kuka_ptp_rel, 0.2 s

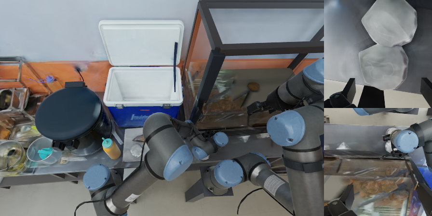R joints -75 -43 -102 -115 88 189, 189 -400 628, 18 1 -98, -10 100 0, 87. L joints -152 -135 -99 -35 96 -76, 204 -307 85, 10 2 -99, 22 -97 0, 88. Camera -164 24 1234, 54 -3 -84, -3 -100 2

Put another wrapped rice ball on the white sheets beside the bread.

R: GRIP(87.1)
L: PTP_REL {A1 0.10, A2 -1.29, A3 0.03, A4 1.16, A5 0.02, A6 -0.85}
L: GRIP(80.2)
